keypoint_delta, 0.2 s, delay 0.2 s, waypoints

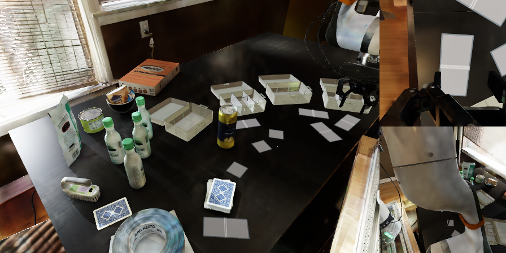R 570 484 725, -3 100 -2, -67 0 74, 63. Camera 546, -2 60 80, 100 3 0

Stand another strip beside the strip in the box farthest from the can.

R494504492507500498509501511
